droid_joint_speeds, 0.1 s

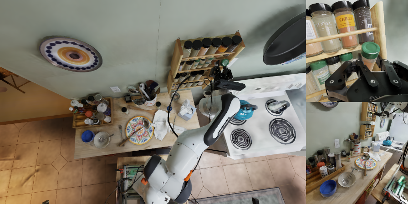R joints -28 12 -11 -89 124 145 69, 695 -437 592, 98 -16 12, -13 -97 -19, 41. Camera 286 -25 1206, 30 -1 -96, -4 -100 0

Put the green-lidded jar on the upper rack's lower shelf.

[0.07, 0.08, 0.02, 0.10, -0.18, 0.25, 0.14, 0.99]
